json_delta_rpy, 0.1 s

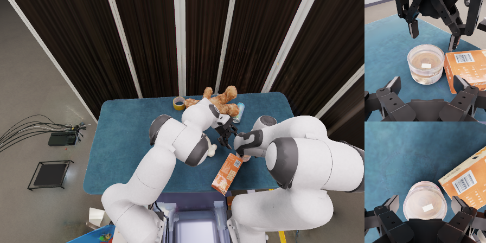R 343 -321 87, -1 0 -100, -30 95 0, 85. L 418 -254 79, -52 -62 -59, -76 65 0, 85. Camera -114 39 1102, 56 1 -83, -2 -100 -3

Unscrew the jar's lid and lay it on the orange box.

{"right": {"position": {"x": 2.4, "y": 0.6, "z": -5.4}, "grip": 1.00}}
